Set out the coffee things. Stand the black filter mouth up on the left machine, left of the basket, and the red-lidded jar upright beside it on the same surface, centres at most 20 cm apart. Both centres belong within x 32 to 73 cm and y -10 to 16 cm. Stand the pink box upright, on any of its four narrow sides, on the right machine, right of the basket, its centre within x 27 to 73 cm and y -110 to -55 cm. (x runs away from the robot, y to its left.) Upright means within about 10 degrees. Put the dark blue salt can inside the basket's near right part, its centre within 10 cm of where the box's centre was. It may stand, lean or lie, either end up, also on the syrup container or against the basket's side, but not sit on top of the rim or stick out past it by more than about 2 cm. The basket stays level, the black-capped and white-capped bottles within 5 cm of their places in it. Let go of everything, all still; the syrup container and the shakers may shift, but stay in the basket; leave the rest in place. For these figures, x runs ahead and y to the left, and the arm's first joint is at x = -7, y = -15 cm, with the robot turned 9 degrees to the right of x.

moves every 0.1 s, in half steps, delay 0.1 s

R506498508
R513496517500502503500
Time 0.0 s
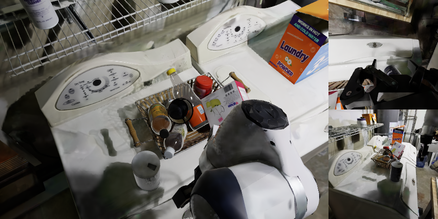C555 R518652286480597489416477451084e579569184

R535492541499504508500
R554488567501504514500
R581480601500506520500
R601476624500506523500
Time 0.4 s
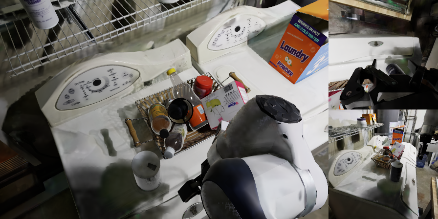C555 R522652290475596490416473453084e579568186

R613474642501508524500
R619474653500508526500
R616476658498508527500
R611478662498508527500
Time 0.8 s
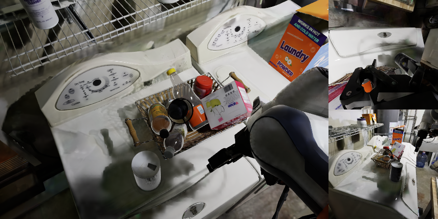C555 R539648308461592493418462457084e578564196

R608482665495506526500
R605484664495504526500
R600488668495504526500
R598492672494504525500
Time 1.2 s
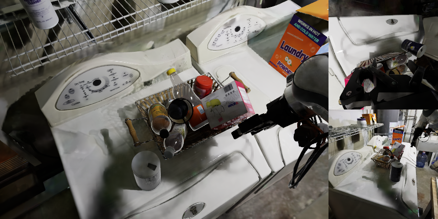C555 R556645330446584497423449462084e574560217

R589498664496502521500
R580504655498500517500
R567508632497498512500
R559510611497498510500
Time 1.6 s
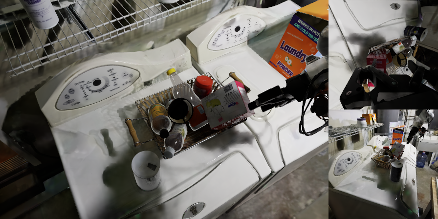C555 R568644351434575500429438466084e566562245

R545506581498496507500
R534500560498496504500
R520492535
R510488523
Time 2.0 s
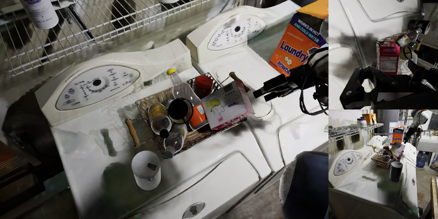C555 R575646362432573499431435467084e563569262

R504486512
R502486509
R501488507
R502490506
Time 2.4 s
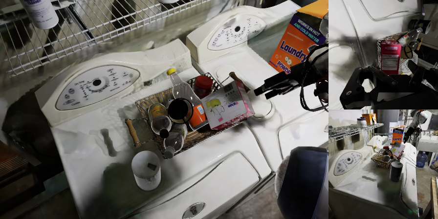C555 R575646363432573498431436466084e563571264

R502494506
R501498504
hold
hold
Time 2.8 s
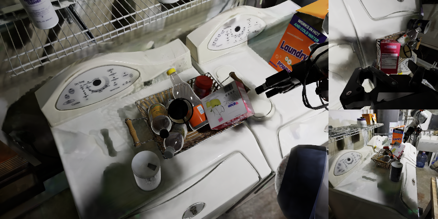C555 R576645364431573498432435466084e563571265

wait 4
R493504498
R488510497
R470530498
R455548497
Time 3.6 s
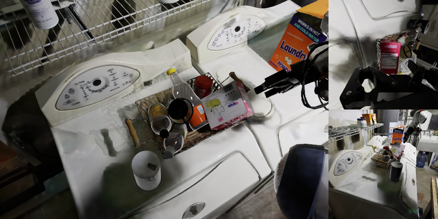C555 R575645364431573497432435466084e563572265

R444560496
R439566497
R441562495
R447556493
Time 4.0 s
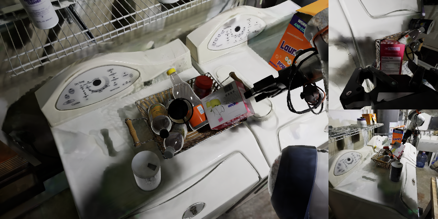C555 R568653365431572496433434466084e561572266

R458542492
R468530492
R481516492
R488506491
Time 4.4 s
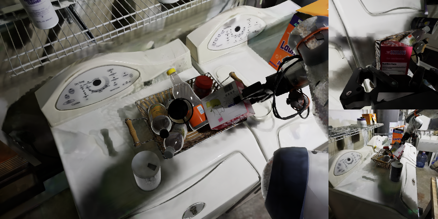C555 R563659365431572495433434466084e559572266

R491502492
R492500493
R492500493503502500460
R494498492503502500460
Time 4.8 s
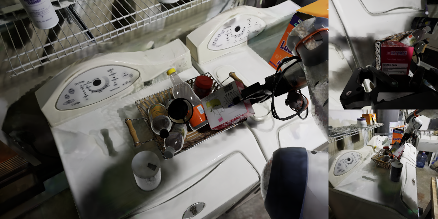C555 R562660365431572496433434466083e559572266

R494498492503502500460
R495498494503502500460
R495498494503502500460
R496498495503502500460
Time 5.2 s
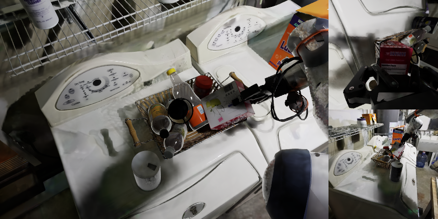C555 R562660364431572497433434466066e559571265

R499490493500500500460
R504480492
R511456491
R520432490
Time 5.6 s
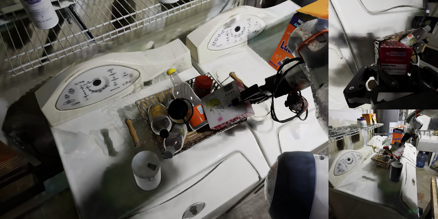C555 R562659364431572498433435465066e560570263

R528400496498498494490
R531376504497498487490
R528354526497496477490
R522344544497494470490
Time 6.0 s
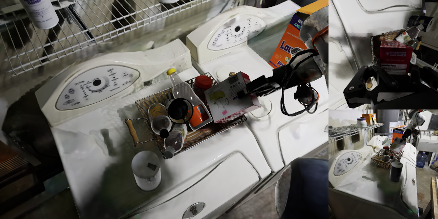C555 R564646365432573500432437463066e561568260

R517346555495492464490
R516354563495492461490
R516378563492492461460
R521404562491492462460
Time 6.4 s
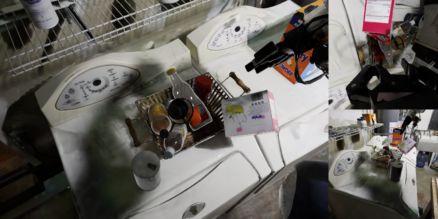C555 R564619371440580502426446458049e561568259

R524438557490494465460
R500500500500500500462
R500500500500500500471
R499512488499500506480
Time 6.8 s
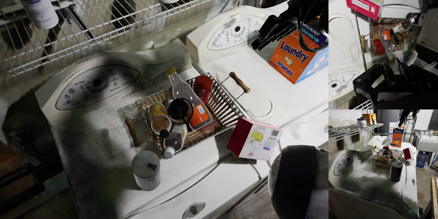C555 R564606377448586502423455456016e562572266

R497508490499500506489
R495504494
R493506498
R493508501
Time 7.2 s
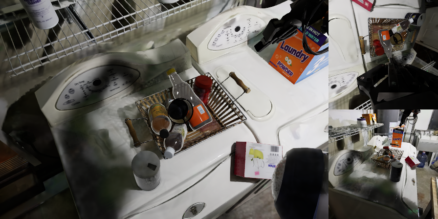C555 R565606375446584503423453456000e562571264

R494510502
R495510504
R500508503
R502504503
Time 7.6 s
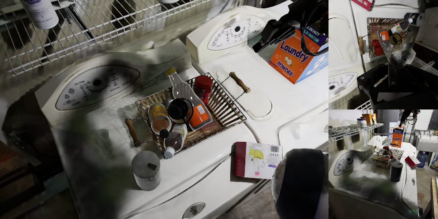C555 R563607375446584502424452456000e562571264

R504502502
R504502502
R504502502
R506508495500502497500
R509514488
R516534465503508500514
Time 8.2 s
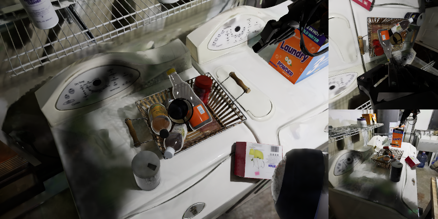C555 R564608376446584502424452456000e562570263

R522550440506510501512
R531572403508514504524
R533586373511518507515
R532600349511520511529
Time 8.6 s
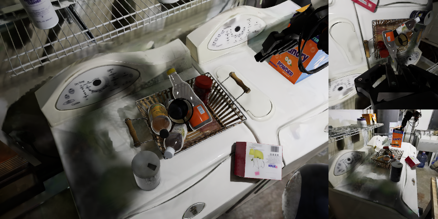C555 R569616372448585509420455461016e563566254

R528608334514520515522
R521614329515520516530
R517614330517520515521
R514616335517520512530
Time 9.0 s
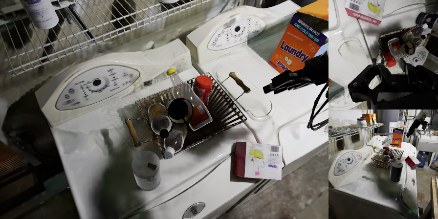C555 R578633354447583520416454469048e570559230

R514614342517520509521
R511616352519518508524
R510618360518518506515
R509622369518518506507
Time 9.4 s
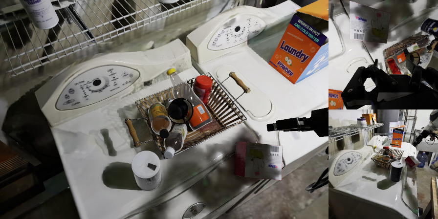C555 R583652333447579532415453476080e577561208

R510628376515518506500
R506628384515516506500
R502628395516516508500
R498614410516514508500
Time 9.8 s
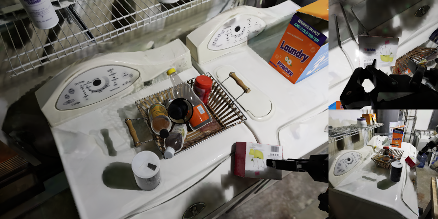C555 R586674315449576541414452482084e579564195

R498604426513514507500
R497580444512512506500
R497564460511510504500
R497542477508506504500
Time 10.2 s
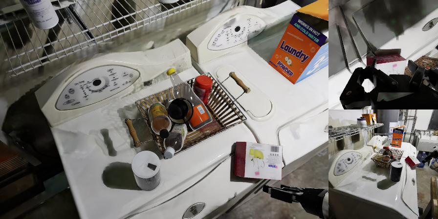C555 R586691302451573547414451486084e582566191

R499526488508504504500e521504507
R500510500507502502500e513502507
R504504505
R505502506
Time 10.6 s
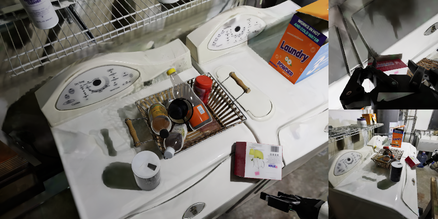C555 R585695299451571550414451486084e584567191

R505502506
R506502505
R506500505
R506500505
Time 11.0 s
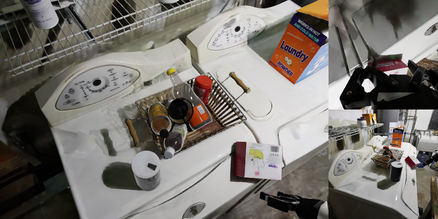C555 R585696299451571551414451486084e585567191

R506498505
R505498504
R504498502
hold
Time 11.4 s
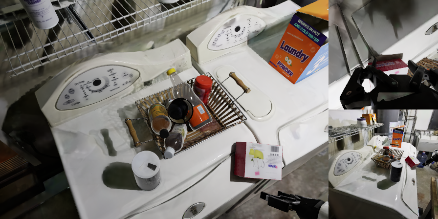C555 R586696300451571551414451486084e585567191

hold
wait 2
R495504509
R492510516
R484524535
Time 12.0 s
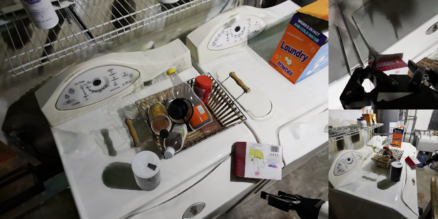C555 R586696300451570552414451486084e587567192

R480536549
R479544557
R478546560
R493532556501496494500
